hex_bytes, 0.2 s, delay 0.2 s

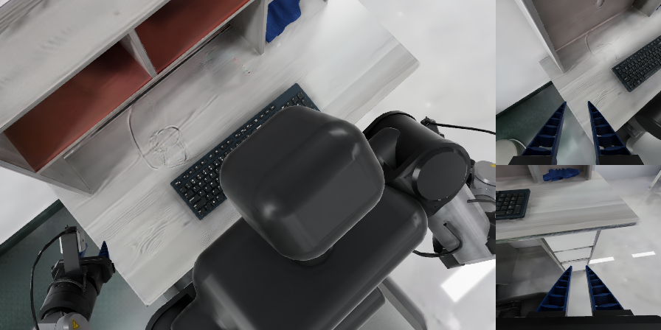R 428 1240 325, -42 64 64, 84 0 55, 25. L -344 1047 11, -7 79 61, 99 0 11, 38. Camera 1246, 0 98 19, 100 0 0

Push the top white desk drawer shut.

done
